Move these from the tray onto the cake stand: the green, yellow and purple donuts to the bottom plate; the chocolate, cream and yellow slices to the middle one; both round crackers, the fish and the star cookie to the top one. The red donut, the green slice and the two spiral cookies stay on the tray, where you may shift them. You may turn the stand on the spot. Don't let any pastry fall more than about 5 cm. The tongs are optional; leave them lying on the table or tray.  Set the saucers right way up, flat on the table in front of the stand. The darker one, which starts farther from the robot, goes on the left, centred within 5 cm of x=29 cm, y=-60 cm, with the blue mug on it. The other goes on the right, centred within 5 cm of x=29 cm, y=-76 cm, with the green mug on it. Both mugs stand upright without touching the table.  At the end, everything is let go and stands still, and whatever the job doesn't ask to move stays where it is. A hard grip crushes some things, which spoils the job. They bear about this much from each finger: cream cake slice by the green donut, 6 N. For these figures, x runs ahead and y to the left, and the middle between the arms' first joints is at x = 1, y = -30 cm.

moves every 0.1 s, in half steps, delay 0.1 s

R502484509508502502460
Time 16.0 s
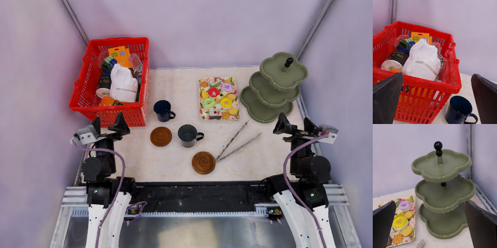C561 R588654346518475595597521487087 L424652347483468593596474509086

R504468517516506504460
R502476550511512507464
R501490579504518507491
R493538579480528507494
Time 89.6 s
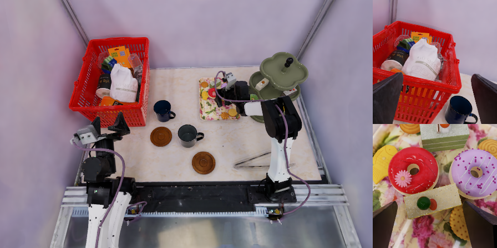C561 R538731426459546579589502545083 L424652347483468593596474509086

R501498504506500501500
R501496502
R501496502
R501496502
R501496502
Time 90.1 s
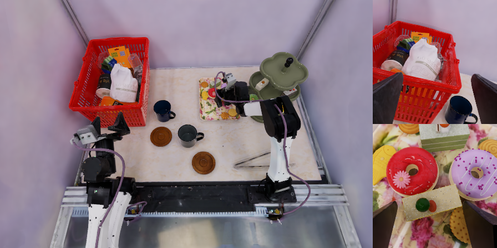C561 R538732426459546579589502545083 L424652347483468593596474509086

R502496500
hold
R503504497
R503506495
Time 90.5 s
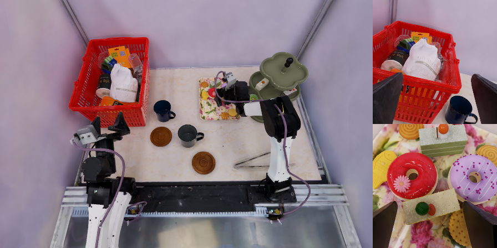C561 R538730427459543580589502545083 L424652347483468593596474509086

R503508495
R503506497
hold
hold
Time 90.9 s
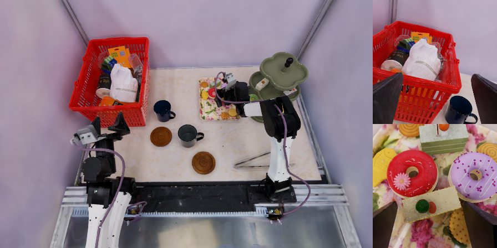C561 R538731427459544580589502545083 L424652347483468593596474509086

hold
R500502498500500500475
R500502498500500500475
R500500500500500500481
R500500500500500500494
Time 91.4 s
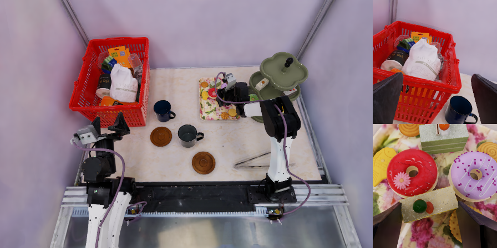C561 R538731427459544580589502545064 L424652347483468593596474509086

R500500500500500500494
R500500500500500500494
R502496492494500499504
R503490486490500498500
R505456481488502497500
R508424477486504497500
R523382475492514498500
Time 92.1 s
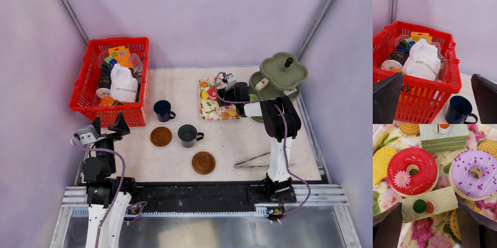C561 R538731425459548578589503545064 L424652347483468593596474509086

R536346480502524500500
R568330465514548501500
R596334443518566502500
R621360408518584500500
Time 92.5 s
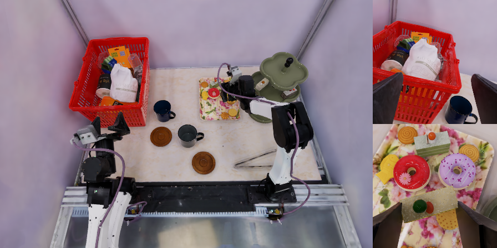C561 R545710420472544585595501531064 L424652347483468593596474509086

R636384391515594499500
R640396384519598498500
R642400384521600499500
R641428388523590497500
